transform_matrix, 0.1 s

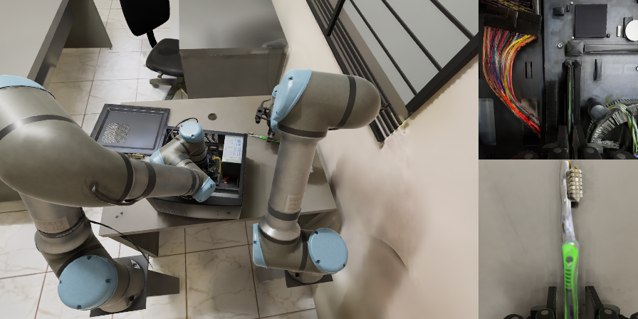R 592 -319 20, -1 0 -100, 92 -39 -1, 29. L 391 41 69, 0 0 -100, 98 -20 -1, 9. Camera -59 -13 980, 48 -12 -87, -13 -99 6
right matrix: 0.393 0.920 -0.007 0.592 0.920 -0.393 -0.002 -0.319 -0.005 -0.005 -1.000 0.020; gripper: 0.029
left matrix: 0.198 0.980 -0.005 0.391 0.980 -0.198 0.003 0.041 0.002 -0.005 -1.000 0.069; gripper: 0.009

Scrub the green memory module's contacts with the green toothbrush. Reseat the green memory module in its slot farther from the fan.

right matrix: 0.394 0.919 -0.004 0.592 0.919 -0.394 -0.003 -0.319 -0.004 -0.003 -1.000 0.041; gripper: 0.030
left matrix: 0.198 0.980 -0.004 0.391 0.980 -0.198 0.002 0.041 0.001 -0.004 -1.000 0.094
